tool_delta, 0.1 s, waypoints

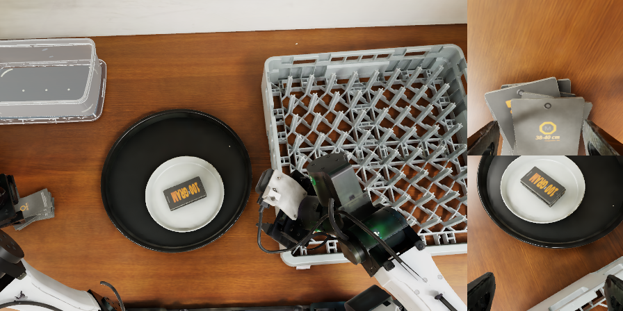R 57 708 180, -61 74 29, 43 0 90, 78. L -517 866 218, -1 100 0, -41 -1 91, 60. Camera 900, -2 93 37, 100 2 0

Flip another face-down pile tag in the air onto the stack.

R500501500501500500501 L501505507501499499499
